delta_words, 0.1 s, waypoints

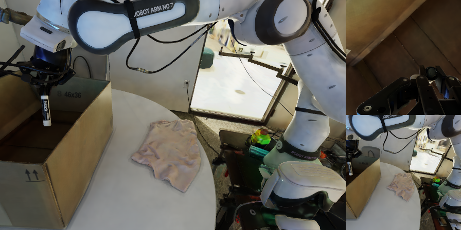R -347 249 458, -41 91 2, 58 25 77, 18. Camera 551, 8 52 85, 99 -14 0

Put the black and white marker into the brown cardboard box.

R left 16 down 55 near 5 tipnear 1 ccw 1 tipleft 1 close 17
